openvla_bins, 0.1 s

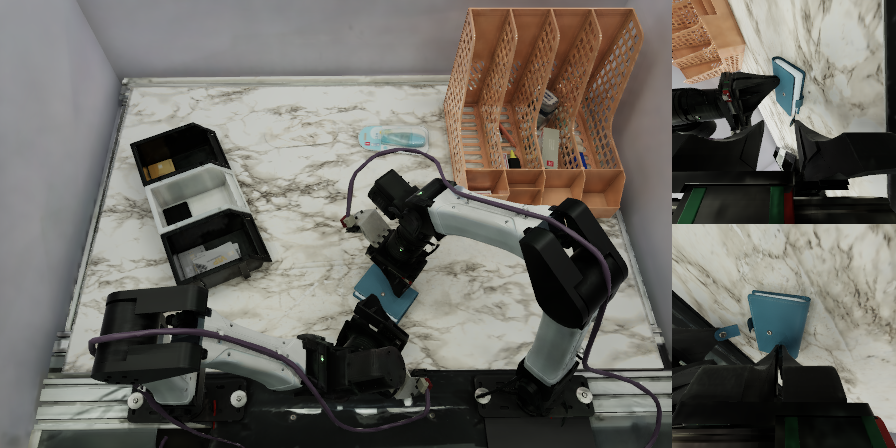R 117 122 982, -30 58 76, 54 -55 64, 3. L 61 159 921, 48 -32 81, -33 79 51, 49. Camera 955, 0 -49 -87

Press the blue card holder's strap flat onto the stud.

128 128 128 128 128 128 9 129 128 128 128 128 128 144
